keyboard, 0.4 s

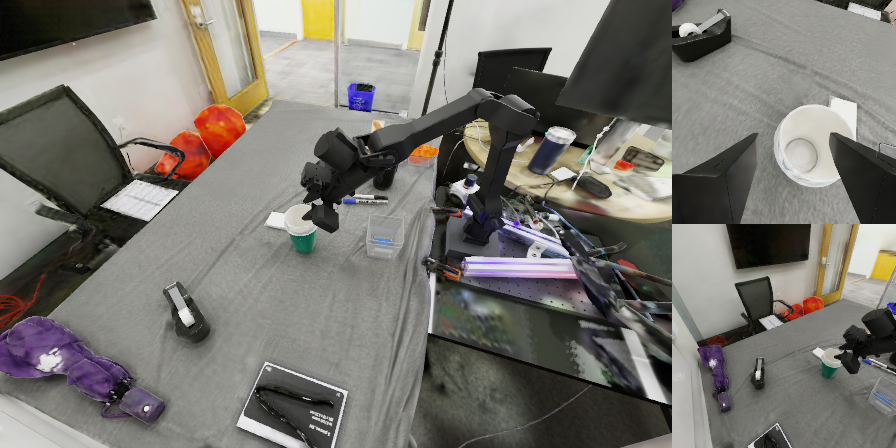R -72 459 470, -70 71 7, -1 -11 99, 50. Camera 667, 0 74 67, 100 0 0

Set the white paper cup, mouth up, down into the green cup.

esc
